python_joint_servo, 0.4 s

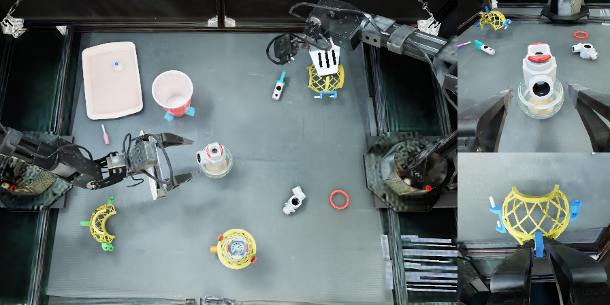R joints -45 6 19 -12 76 -42, 254 -272 104, 1 -28 -96, 100 4 0, 8. L joints -14 2 60 -37 -51 19, 8 61 121, 25 -93 -27, -97 -26 -1, 59. Camera -207 -15 934, 27 -1 -96, 0 -100 1
right.servo_j([-0.782, 0.110, 0.326, -0.203, 1.324, -0.725])
right.gripper.move(0.008)
left.servo_j([-0.236, 0.042, 1.040, -0.648, -0.892, 0.327])
left.gripper.move(0.059)

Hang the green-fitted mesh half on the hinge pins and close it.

right.servo_j([-0.781, 0.102, 0.305, -0.201, 1.332, -0.732])
right.gripper.move(0.000)
left.gripper.move(0.060)
